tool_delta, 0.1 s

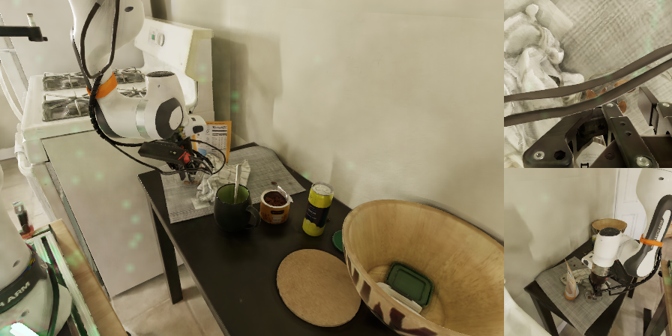R -192 489 702, 7 99 14, -94 2 33, 28. Camera 519, 3 53 85, 100 -5 0

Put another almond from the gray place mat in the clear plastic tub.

R495499470500500501508
